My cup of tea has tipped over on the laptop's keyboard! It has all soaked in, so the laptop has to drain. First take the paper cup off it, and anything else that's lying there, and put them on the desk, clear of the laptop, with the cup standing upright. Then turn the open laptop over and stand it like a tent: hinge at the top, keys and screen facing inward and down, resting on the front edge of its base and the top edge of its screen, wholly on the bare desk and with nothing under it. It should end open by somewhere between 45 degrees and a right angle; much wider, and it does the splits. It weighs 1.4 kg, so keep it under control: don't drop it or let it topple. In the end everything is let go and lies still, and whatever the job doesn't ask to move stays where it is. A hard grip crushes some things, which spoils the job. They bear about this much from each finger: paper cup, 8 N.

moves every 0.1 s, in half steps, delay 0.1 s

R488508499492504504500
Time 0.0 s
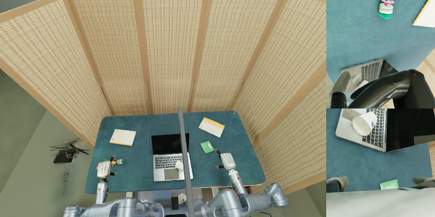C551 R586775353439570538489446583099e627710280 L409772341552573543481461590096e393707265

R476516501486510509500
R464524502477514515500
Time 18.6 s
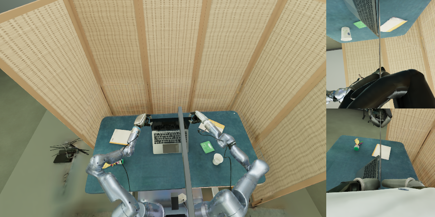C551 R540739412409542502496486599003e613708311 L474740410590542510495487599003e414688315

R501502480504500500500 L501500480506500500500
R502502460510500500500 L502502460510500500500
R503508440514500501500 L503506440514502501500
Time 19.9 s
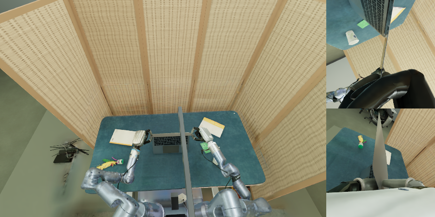C551 R542739380409538514496456589003e611739271 L475739378590537523495456590003e405707304

R500528452 L504530448
R500526464500500502500 L504528460502500500500
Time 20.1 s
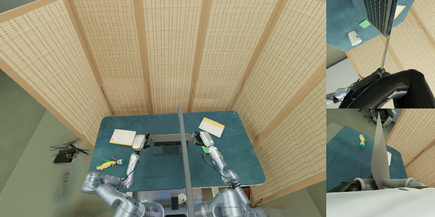C551 R542740373409537517496451587004e607742262 L475741371590536525496451587004e404712301

R502526460504500500500 L504528456504500502500
R501524472500502502514 L505526468
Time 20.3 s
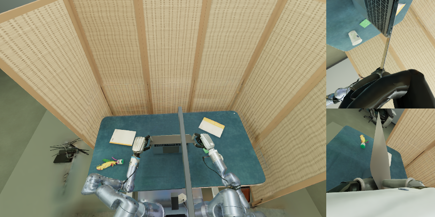C551 R542740370409537517496449586004e606742258 L476741368590535526495449586004e404714300

R500522492496502502510 L505522488
R510520500494502500516 L504522496494502502500
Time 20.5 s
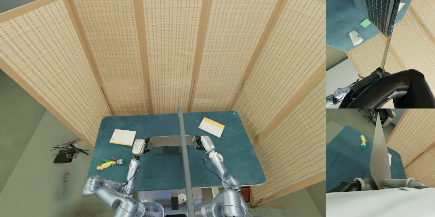C551 R542741368408536518496448585005e604743255 L476741366590535527495448585004e404716298

R520518501494500500516 L504520494494502502500
R536518504494500500520 L504520494494502502500
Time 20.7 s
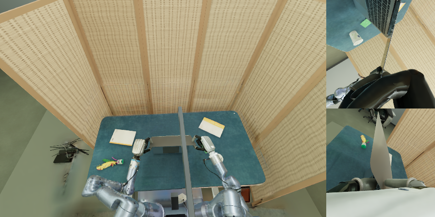C551 R543742368408536518496449586014e605742255 L476742366590535527495448585004e404716298

R548522510492500500515 L504518494494502502500
R543540522484500499512 L504518494494502502500
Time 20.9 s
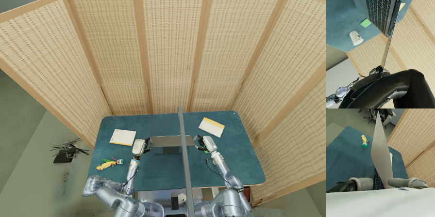C551 R548743368408536517496450587025e607740255 L476742366590535526495448585004e404716298

R533556531478498499508 L504514496
R516566539472496501506 L504510498
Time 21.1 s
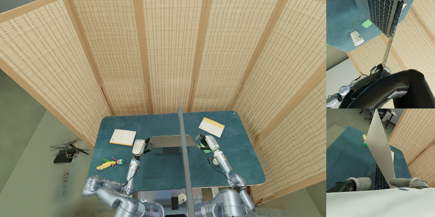C551 R552747371408536514496455589031e611737258 L476743366590536526496449586004e404716298

R504572540470496501505 L502504498
R499566532474496499500 L502502498
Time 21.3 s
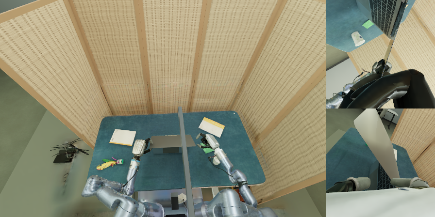C551 R553752375407536510495464593033e615734264 L476744366590536525496450586004e404716298

R499566532474498499500
R498570536472498501500
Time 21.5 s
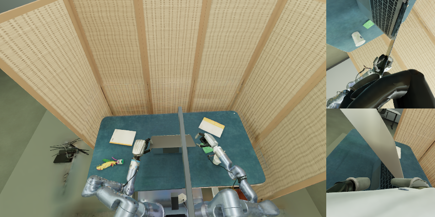C551 R553758379407536505494471596033e617732271 L476744366590536525496450586004e404716298

R499566532474496501500
R501568532474496499500
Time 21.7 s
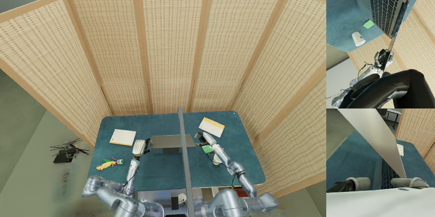C551 R553763383406535501494480598033e619729278 L476744366590536525496450586004e404716298

R500570534472496499500
R503566530474496499500
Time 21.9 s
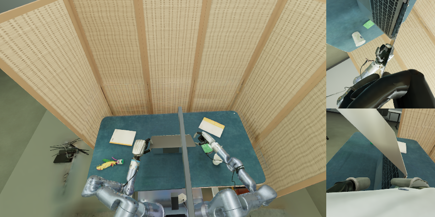C551 R553769387406534497492489599033e619725286 L476744366590536525496450587004e404716298

R497566530476496497500
R493566528476496497500
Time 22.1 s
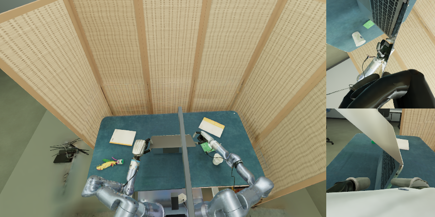C551 R552774390406533493491498600033e618722295 L476744366590536525496450587004e404716298

R493552520480496497500
R487538511486498497500
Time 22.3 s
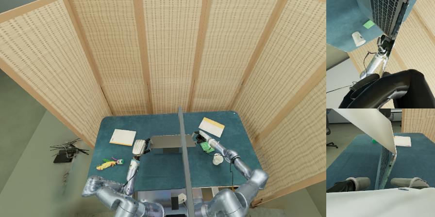C551 R551779393406531489490505599033e615719302 L476744366590536525496450587004e404716298

R480532507490498498500e479506525
R476530503492498498500
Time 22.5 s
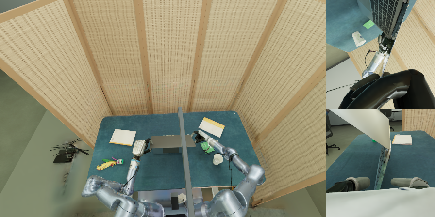C551 R549781395406530487489509599034e613718306 L476744366590536525496450587004e404716298

R490524500496498494500
R490516498
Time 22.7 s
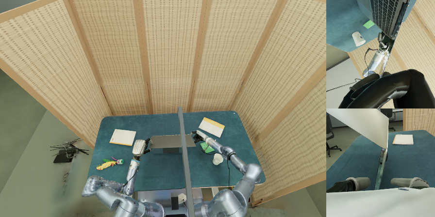C551 R547783396406530486488511599034e612719308 L476744366590536525496450587004e404716298

R490516496
R486514493
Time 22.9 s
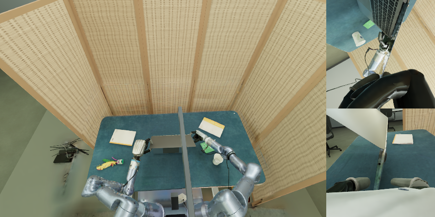C551 R546783396406531486489511599034e611719308 L476744366590536525496450587004e404716298

R486512493
R490512496
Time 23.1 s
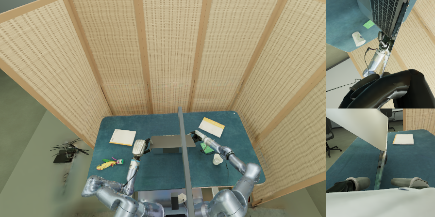C551 R544783396406530486489512599034e611719308 L476744366590537525496450587004e404716298

R490512496
R488512495
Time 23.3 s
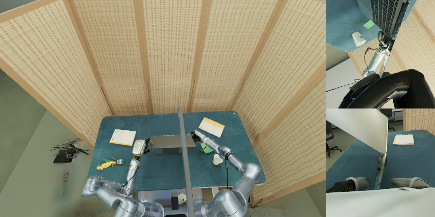C551 R543783396406530486489512599034e611719309 L476744366590537525496450587004e404716298

R492512496
R498512496500500498463
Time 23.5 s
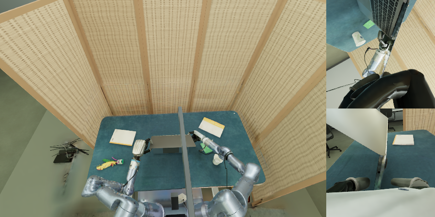C551 R542783396406530486489512599034e610720309 L476744366590537525496450587004e404716298

R504512496500500496463
R506514496498502498492
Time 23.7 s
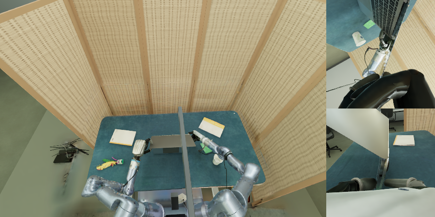C551 R541783396406530485488511599012e610720309 L476744366590537525497450587004e404716298

R506514496498500496492
R506514496498500496492
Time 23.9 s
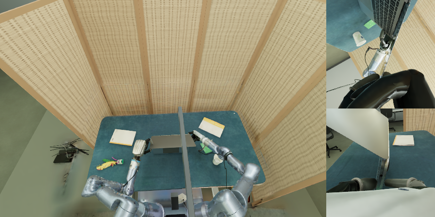C551 R541783396406530486488511599012e610720309 L476745365590537524497450587004e404716298

R506514496
R506512496
R506512496
R504512496
R504512496
R506512496
R506512496
R506512496
R506512496
R506512496
R506512496
R506512496
R506512496
R506512496 L500500494500500502514
R506512496 L499504488498502502511
R506512496 L499508480496504502522
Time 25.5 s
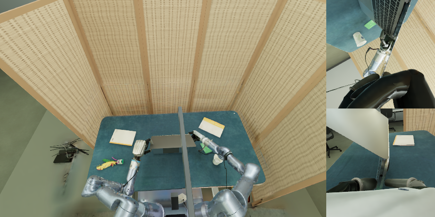C551 R541783396406530486488511599012e610720309 L476744365590537524497450587005e403716298

R506512496 L497514476496504504519
R504510496 L495518472494506504528
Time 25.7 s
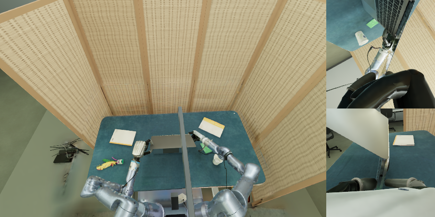C551 R541783396406530486488511599012e610720309 L476745363590538523498451587018e403715297

R504510496 L495522470492508506522
R504510496 L494530466490510506530
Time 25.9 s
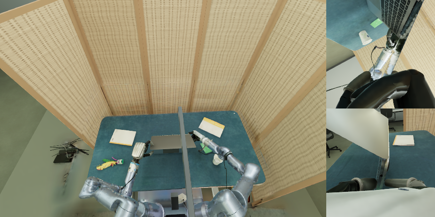C551 R541783396406530486488511599012e610720309 L475747360590539520501453588035e402714296

R504510496 L494534462488510505523
R504510496 L490544460486510507526
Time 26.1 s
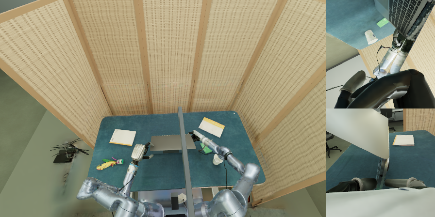C551 R541783396406530486489511599012e610720309 L475749356590540515504456590053e401713295

R504510496 L490548460482512507519
R504510496 L490558460480512509519
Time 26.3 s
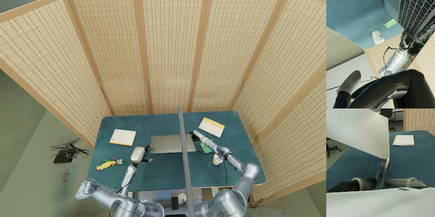C551 R541783396406530486489511599012e610720309 L474753352590542510508461592068e400711294

R504510496 L490564460478512509513
R504510496 L493544476486508505507
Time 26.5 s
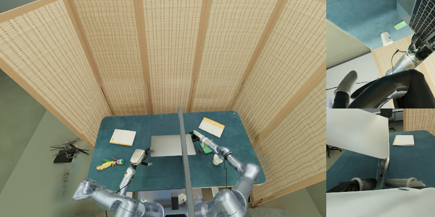C551 R541783396406530486489511599012e610720309 L473758348590544503513468594080e399709293

R504510496 L495546484484506503506
R504510496 L495562482478508503506
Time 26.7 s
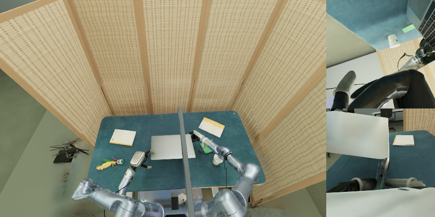C551 R541783396406530486489511599012e610720309 L473762346589545498516473595083e399708293

R504510496 L495554484484506505500
R504510496 L488546489486504503500
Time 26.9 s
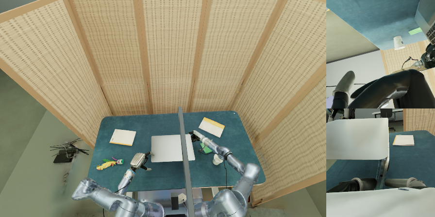C551 R541783396406530486489511599012e610720309 L472768344589545493518480596085e399708294

R504510496 L482550491482504501500
R504510496 L462546498484502503488
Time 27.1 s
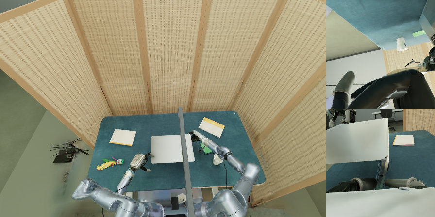C551 R541783396406530486489511599012e610720309 L471772343589544489519485597085e399708294

R504510496 L450526506488500501488
R504510496 L454514534490498500484
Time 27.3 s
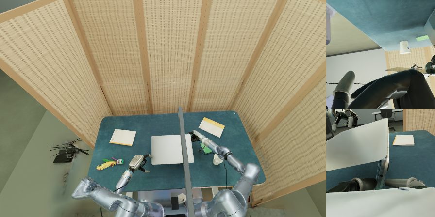C551 R541783396406530486489511599012e610720309 L467776343589543486519491598082e399707295

R504510496 L465510557490498498490
R504510496 L482506541
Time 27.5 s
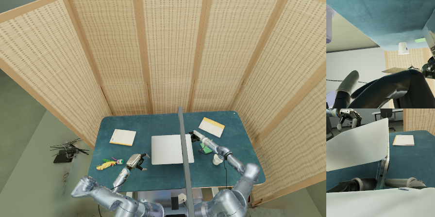C551 R541783396406530486489511599012e610720309 L463777347590541485518494598070e399705296

R504510496 L494510544496498500493
R504510496 L503516558492496496493
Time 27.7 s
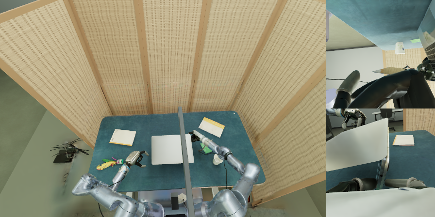C551 R541783396406530486489511599012e610720309 L462777352591540485518496598066e400704298

R504510496 L507516572492496496500
R504510496 L506512544494498498500
